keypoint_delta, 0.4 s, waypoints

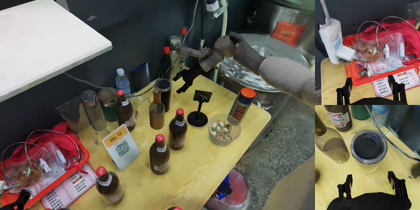R 88 643 651, -70 71 -9, -13 0 99, 72. L -408 589 148, -41 59 70, 86 -1 52, 72. Camera 798, 0 77 64, 100 0 0

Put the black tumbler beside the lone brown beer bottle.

R477526498500500496498500505
